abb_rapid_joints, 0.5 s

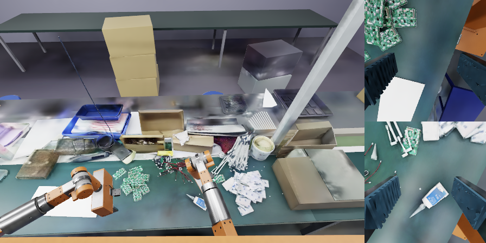R joints 115 -119 -90 -61 -46 85 79, 416 -117 131, 15 -31 -94, -90 -44 0, 61. L joints -96 -61 142 -113 -23 87 19, 341 306 140, 4 -10 -99, -96 -27 -1, 71. Torso joints 359. Base. Camera 60 -1 954, 69 0 -73, -1 -100 0
T_ROB_R: MoveAbsJ [115.3,-119.1,-90.4,-60.7,-45.9,85.3,78.7], vmax, fine, tool0;
T_ROB_R: g_MoveTo 61.0;
T_ROB_L: MoveAbsJ [-95.6,-61.4,142.0,-113.0,-23.4,86.7,18.6], vmax, fine, tool0;
T_ROB_L: g_MoveTo 70.8;
Set_torso [359.0];
Set_base [0.0,0.0,0.0];

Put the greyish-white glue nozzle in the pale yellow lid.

T_ROB_R: g_MoveTo 60.7;
T_ROB_L: g_MoveTo 70.5;
Set_base [25.1,0.8,0.0];
